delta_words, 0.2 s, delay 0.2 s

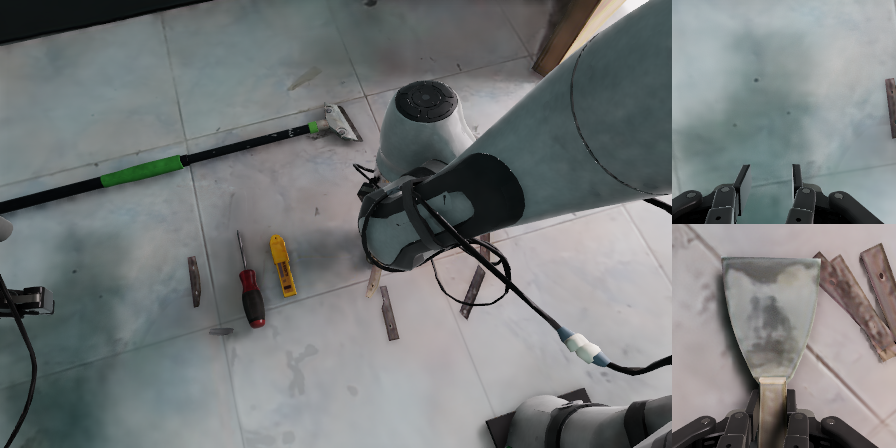R 94 737 312, 0 100 0, 88 0 -48, 25. L -436 605 127, -2 99 13, 99 0 11, 38. Camera 755, -1 92 39, 100 1 0

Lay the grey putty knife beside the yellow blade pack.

R left 21 up 46 near 14 ccw 8 close 25 L right 0
